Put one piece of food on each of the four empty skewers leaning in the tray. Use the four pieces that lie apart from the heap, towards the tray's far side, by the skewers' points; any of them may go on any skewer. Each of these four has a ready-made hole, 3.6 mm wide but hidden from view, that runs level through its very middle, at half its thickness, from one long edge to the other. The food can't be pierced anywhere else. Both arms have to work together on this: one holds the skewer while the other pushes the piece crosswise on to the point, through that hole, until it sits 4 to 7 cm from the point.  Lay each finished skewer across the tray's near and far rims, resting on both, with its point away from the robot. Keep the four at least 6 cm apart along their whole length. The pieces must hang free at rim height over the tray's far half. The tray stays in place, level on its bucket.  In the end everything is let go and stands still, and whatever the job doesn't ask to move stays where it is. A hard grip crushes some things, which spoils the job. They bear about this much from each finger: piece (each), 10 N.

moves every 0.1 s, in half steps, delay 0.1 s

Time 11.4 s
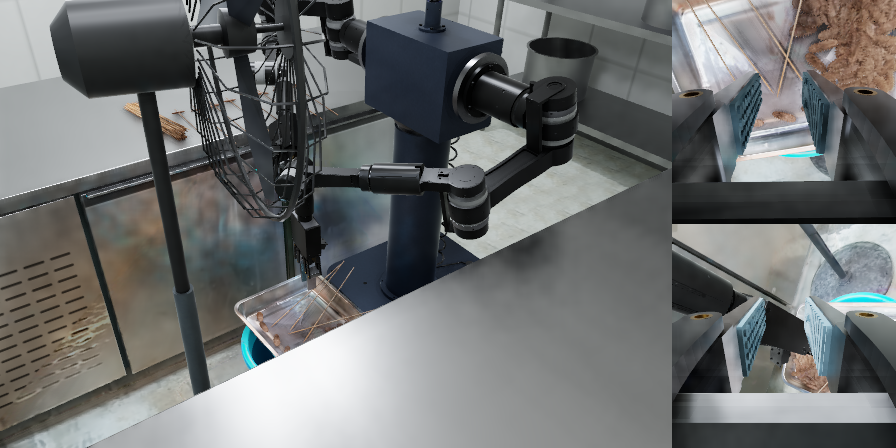C534 R470696568505561421434561544028 L483756553501600506544505411028

L509524504505506496500
L509524504507506493500
L511524505510506492500
L511524505513506492500
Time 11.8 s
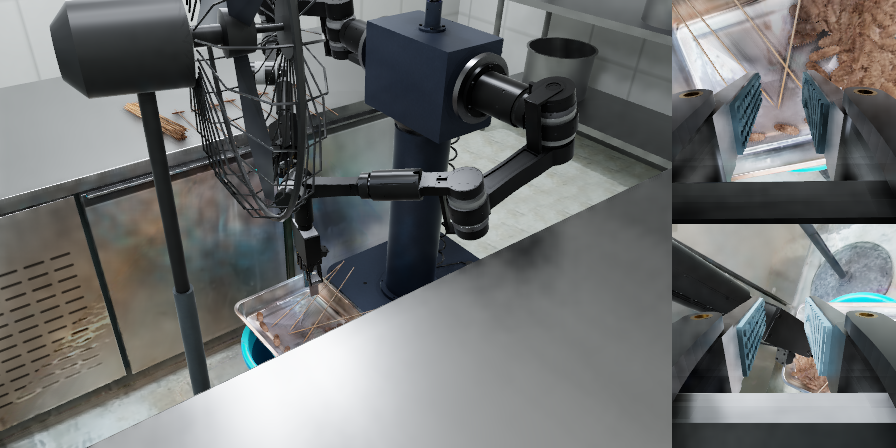C534 R470696568505561421434561544028 L485761554505599510540507409028

L512524503514506490500
L511524505512504489500
L511524505513506492500
L510524507512506493500
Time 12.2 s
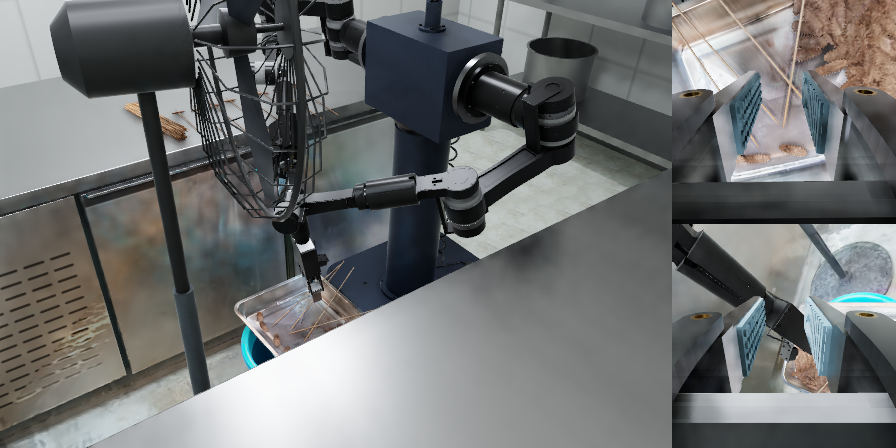C534 R470696568505561421434561544028 L488766555512597519536514408028

L511524505510504492500
L511524505508504496500
L510522507504506498500
L509522504499506502500
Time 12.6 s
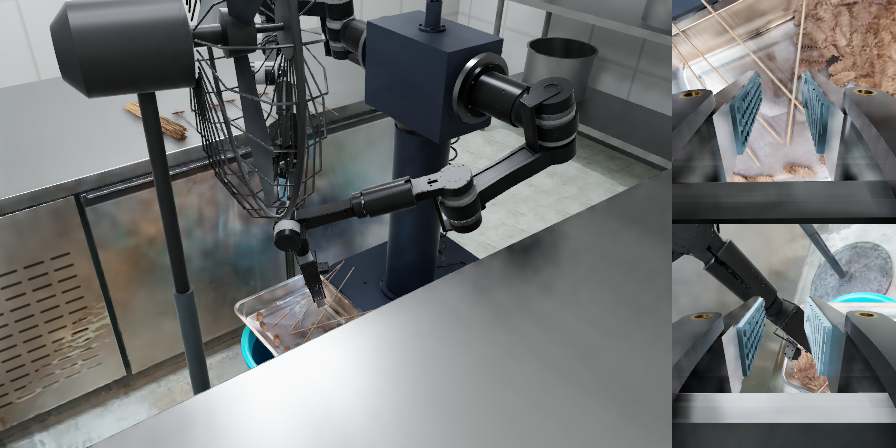C534 R470696568505561421434561544028 L490771556517595525533518407028

L509524504497506505500
L511524502492508509500
L512522501489506509500
L507514500493504507500
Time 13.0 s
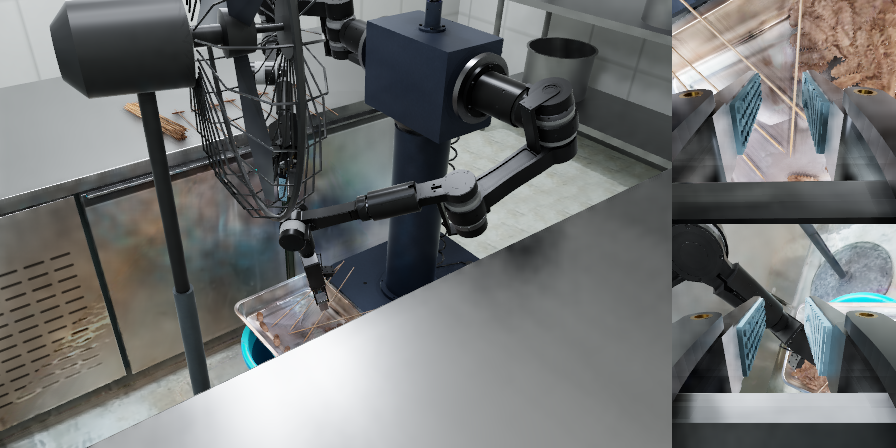C534 R470696568505561421434561544028 L492776557514597520527516405028

L504514501490504508500
L507516500486504510500
L506514502489504509500
L506514499490504508500
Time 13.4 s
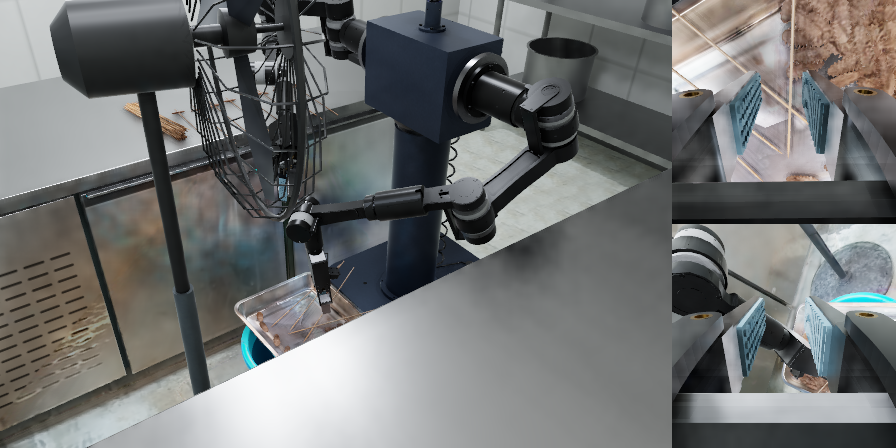C534 R470696568505561421434561544028 L494779557509599512524509403028

L504514501491504506500
L503514502494504506500
L503512499495502504500
L503510499495502504500
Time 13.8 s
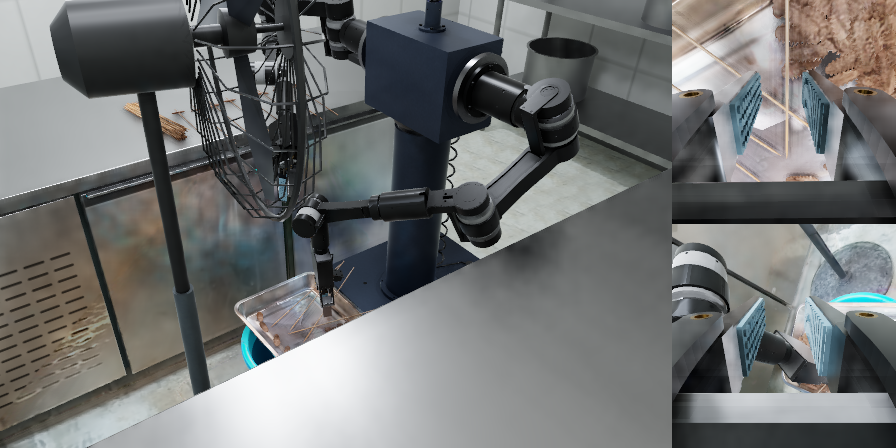C534 R470696568505561421434561544028 L494782557504600506522505402028

L502508501495502504500
L502508501495500504500
L502508501496500502500
L503508499496502502500
